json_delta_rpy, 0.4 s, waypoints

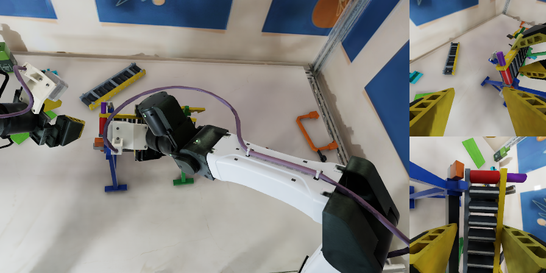R 362 62 153, 60 51 -62, 73 -4 68, 67. L 375 209 193, 56 -56 -61, -70 -72 2, 77. Camera -1 -2 699, 53 -14 -84, -8 -99 12

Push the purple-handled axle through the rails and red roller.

{"right": {"position": {"x": -18.2, "y": -24.0, "z": 23.6}, "rotation": {"roll": 2.2, "pitch": 2.8, "yaw": -1.7}, "grip": 0.73}, "left": {"position": {"x": 59.8, "y": 8.5, "z": -1.9}, "rotation": {"roll": 2.9, "pitch": -0.8, "yaw": 0.1}, "grip": 0.84}}
